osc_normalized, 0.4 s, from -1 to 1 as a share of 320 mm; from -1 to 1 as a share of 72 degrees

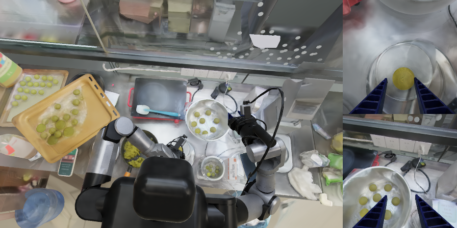R 439 -321 309, 77 22 -60, 27 -96 0, 49. L 281 -74 53, 44 -26 -86, -50 -87 0, 47. Camera 73 -32 1195, 35 2 -94, 9 -100 2

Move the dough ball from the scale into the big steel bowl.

[0.000, 0.000, 0.000, 0.000, 0.000, 0.000, 0.06, 0.136, 0.099, 0.188, -0.002, -0.002, 0.000, 0.07]
